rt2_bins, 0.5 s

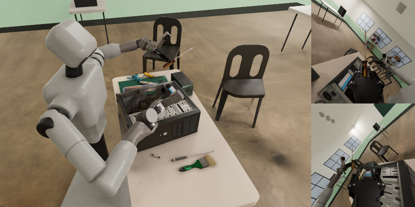R 433 154 321, 41 91 -1, 59 -28 -76, 44. L 399 420 339, 70 -71 -10, -46 -54 70, 25. Camera 440 -727 959, -9 76 -64, 99 11 -1

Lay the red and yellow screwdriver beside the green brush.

0 101 181 172 187 133 142 92 132 57 173 74 120 111 255
